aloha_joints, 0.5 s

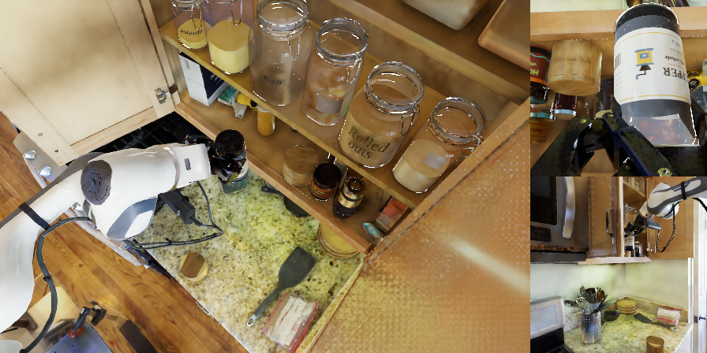R joints -20 -1 16 -96 2 145 -3, 727 -43 645, 76 -4 -65, 4 100 -1, 59. Camera 463 -385 1361, 34 31 -89, 68 -73 1
[-0.347, -0.020, 0.276, -1.675, 0.037, 2.530, -0.052, 0.66]

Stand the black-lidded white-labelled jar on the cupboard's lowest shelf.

[-0.297, 0.330, 0.289, -1.230, -0.136, 2.391, 0.065, 0.21]
